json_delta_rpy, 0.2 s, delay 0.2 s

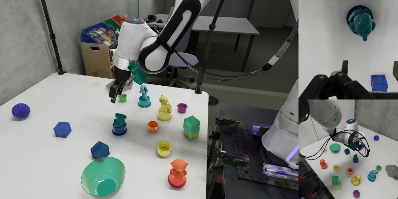R 666 -80 206, 30 -1 -95, 2 100 0, 68. Camera 349 561 659, 21 -81 -55, -97 -25 0

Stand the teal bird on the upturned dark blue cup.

{"arm": {"position": {"x": 0.3, "y": 0.2, "z": -1.4}, "rotation": {"roll": -0.2, "pitch": -0.3, "yaw": 0.0}}}
